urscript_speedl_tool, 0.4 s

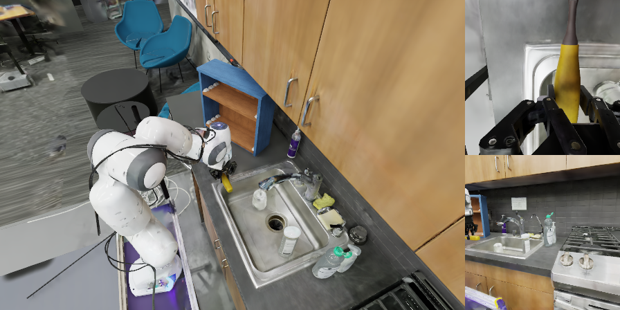R -39 962 740, 4 100 -1, 91 -3 40, 32. Camera 1160, 0 73 68, 100 0 0

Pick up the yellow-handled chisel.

speedl(in_tool([0.118, 0.007, 0.000, 0.00, 0.01, 0.00]), a=5)
rq_move(254)
